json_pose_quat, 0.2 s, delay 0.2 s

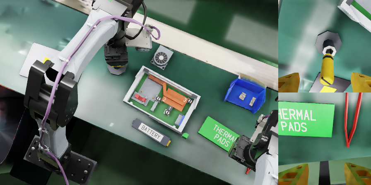R 218 -257 103, 0 0 -100, -11 -99 0, 39. L 360 193 122, -3 1 -100, -89 -46 2, 59. Camera 57 -7 1064, 22 9 -97, 39 -92 0
{"right": {"position": [0.218, -0.257, 0.103], "rotation": [0.000, 0.999, -0.053, -0.001], "gripper": 0.039}, "left": {"position": [0.360, 0.193, 0.122], "rotation": [0.003, 0.853, -0.522, -0.014], "gripper": 0.059}}

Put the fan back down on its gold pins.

{"right": {"gripper": 0.040}, "left": {"position": [0.382, 0.148, 0.148], "rotation": [0.005, 0.936, -0.352, -0.013], "gripper": 0.065}}
